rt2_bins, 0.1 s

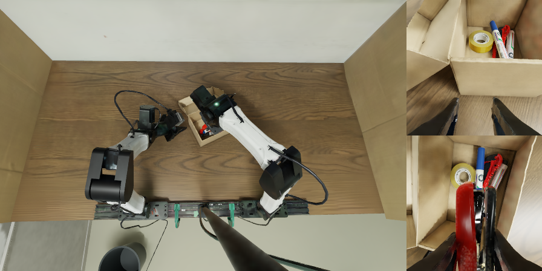R 345 -40 158, 26 -6 -96, -79 -58 -18, 30. L 361 95 79, 35 -77 -53, -90 -43 3, 29. Camera 38 33 903, 32 -4 -95, -1 -100 3

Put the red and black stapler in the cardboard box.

0 134 132 127 130 127 122 255 133 130 122 123 124 129 179
